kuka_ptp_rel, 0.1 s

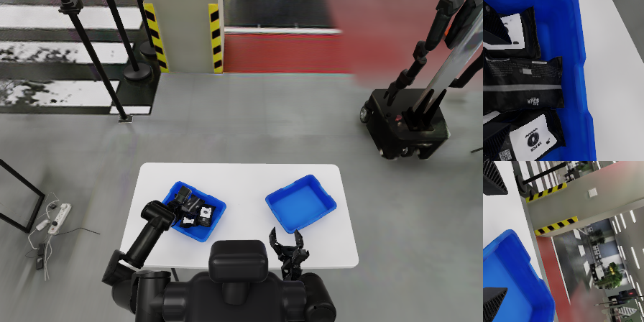R joints 40 0 1 -119 -17 -10 4, 373 -216 183, 99 4 -13, 0 -96 -29, 103. L joints -23 39 -26 -102 27 69 -12, 507 261 72, 48 -17 -86, -50 -86 -11, 92. Camera -120 -17 1431, 57 0 -82, 1 -100 0

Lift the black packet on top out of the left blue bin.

L: PTP_REL {A1 -0.41, A2 -0.42, A3 -0.62, A4 1.35, A5 -0.49, A6 -0.94, A7 -0.18}
L: GRIP(90.9)
